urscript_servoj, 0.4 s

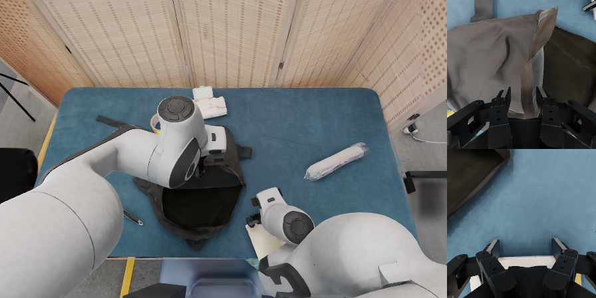R joints 26 17 -12 -164 -23 196 -33, 368 -111 16, 23 12 -97, 44 -90 0, 70. L joints -8 -1 -8 -139 -3 141 21, 474 110 178, 4 -4 -100, -99 -17 -3, 35. Camera 216 2 888, 41 5 -91, 10 -99 -1
servoj([0.4536, 0.2891, -0.2077, -2.8638, -0.3988, 3.4285, -0.5802]) # right
rq_move(45) # right
servoj([-0.1348, -0.0152, -0.1451, -2.4264, -0.0452, 2.4547, 0.3690]) # left
rq_move(150) # left

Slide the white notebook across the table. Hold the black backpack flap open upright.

servoj([0.4797, 0.2796, -0.2331, -2.8738, -0.4095, 3.4391, -0.5756]) # right
servoj([-0.1348, -0.0167, -0.1451, -2.4264, -0.0452, 2.4547, 0.3690]) # left
rq_move(149) # left
